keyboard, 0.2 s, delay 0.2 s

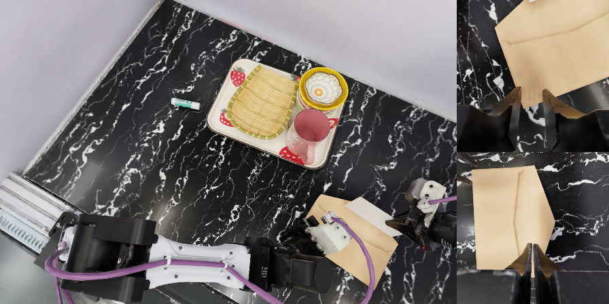R 353 649 57, -61 69 39, 59 6 80, 1. L 192 716 34, 67 57 47, 57 1 -82, 26. Camera 766, 0 95 31, 100 0 0

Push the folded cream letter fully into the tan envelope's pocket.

R> x1 L> x1
